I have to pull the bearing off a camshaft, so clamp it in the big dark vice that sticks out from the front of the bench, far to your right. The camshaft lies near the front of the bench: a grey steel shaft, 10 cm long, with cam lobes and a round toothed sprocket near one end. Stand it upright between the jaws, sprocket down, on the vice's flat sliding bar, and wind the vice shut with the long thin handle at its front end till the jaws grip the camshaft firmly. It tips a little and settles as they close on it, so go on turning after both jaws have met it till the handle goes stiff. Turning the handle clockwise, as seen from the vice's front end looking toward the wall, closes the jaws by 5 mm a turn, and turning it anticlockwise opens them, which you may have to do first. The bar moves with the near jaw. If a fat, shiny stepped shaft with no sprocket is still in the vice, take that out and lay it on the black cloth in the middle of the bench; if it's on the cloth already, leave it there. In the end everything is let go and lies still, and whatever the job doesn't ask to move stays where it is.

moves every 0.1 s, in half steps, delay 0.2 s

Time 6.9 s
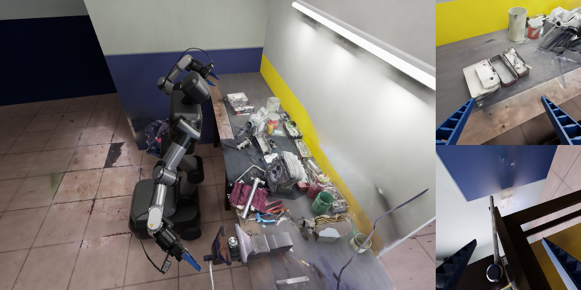C544 R481768322577526441494594534094e430732425 L499711645581556482478501403101e398712639

R529504492500500498460
R527506492500500500460
R527506492500500500461
R525506491500500500477
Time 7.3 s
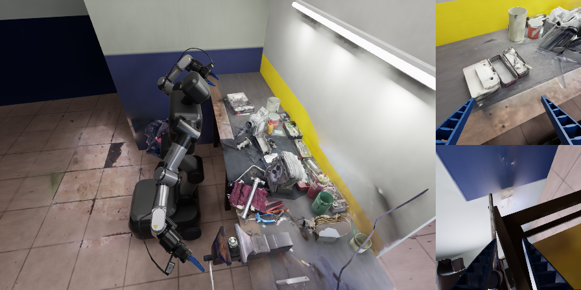C544 R486768321577526441494594534032e433732424 L499711645581556482478501403101e398712639

R528508490500500500494
R528508490
R529506492
R529506492
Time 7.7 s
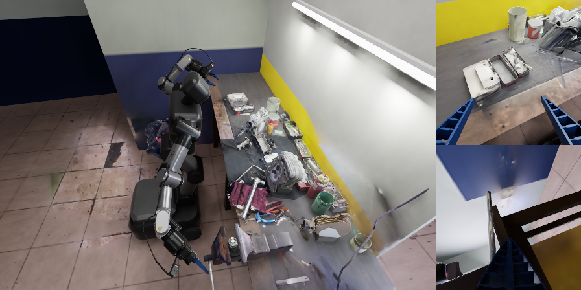C544 R491769319577526441494594534000e438732422 L499711645581556482478501403101e398712639

R525506493
R513494494
R505480493
R502472488
